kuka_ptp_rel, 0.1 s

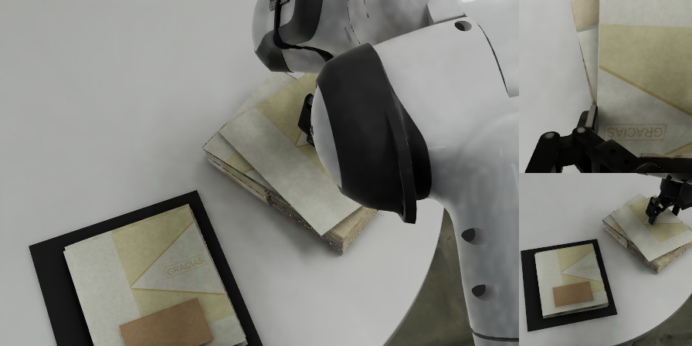R joints 6 58 -9 -86 20 140 -45, 678 -12 63, -5 8 -100, -52 85 9, 88. Camera 1 217 1032, 54 -9 -84, -17 -98 0

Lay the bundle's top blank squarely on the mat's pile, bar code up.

PTP_REL {A1 0.18, A2 -0.21, A3 0.01, A4 -0.39, A5 0.05, A6 0.19, A7 0.09}
